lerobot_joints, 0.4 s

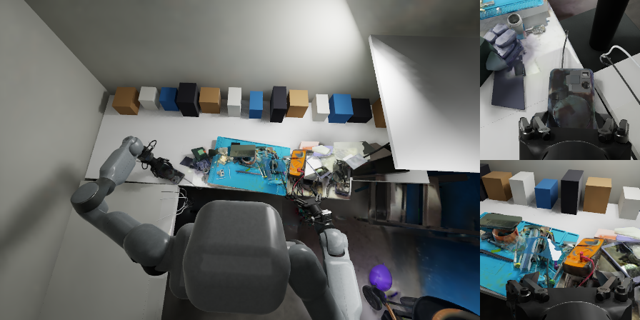R joints 43 -61 -106 138 40 -20 -16, 293 -339 198, 77 20 -60, 26 -96 2, 89. L joints 2 -28 56 -62 -11 -35 71, 394 408 29, -21 -42 -88, -90 43 0, 75. Camera 61 -42 1257, 33 2 -94, 5 -100 0
{"right_j1.pos": 42.7, "right_j2.pos": -60.9, "right_j3.pos": -106.3, "right_j4.pos": 137.6, "right_j5.pos": 40.3, "right_j6.pos": -19.9, "right_j7.pos": -16.5, "right_grip.pos": 100, "left_j1.pos": 2.1, "left_j2.pos": -28.0, "left_j3.pos": 56.4, "left_j4.pos": -61.8, "left_j5.pos": -10.7, "left_j6.pos": -34.8, "left_j7.pos": 70.6, "left_grip.pos": 84}

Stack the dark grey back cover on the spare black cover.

{"right_j1.pos": 42.7, "right_j2.pos": -60.9, "right_j3.pos": -106.3, "right_j4.pos": 137.6, "right_j5.pos": 40.3, "right_j6.pos": -19.9, "right_j7.pos": -16.5, "right_grip.pos": 100, "left_j1.pos": 3.0, "left_j2.pos": -29.6, "left_j3.pos": 56.6, "left_j4.pos": -59.2, "left_j5.pos": -9.9, "left_j6.pos": -36.2, "left_j7.pos": 69.0, "left_grip.pos": 39}
